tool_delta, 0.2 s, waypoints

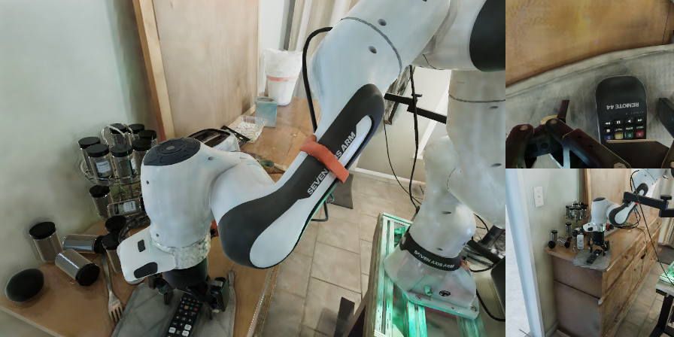R -89 492 264, 1 100 -1, 96 -1 -27, 88. Camera 498, 3 53 85, 100 -7 0

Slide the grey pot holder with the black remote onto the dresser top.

R513514517500501503500
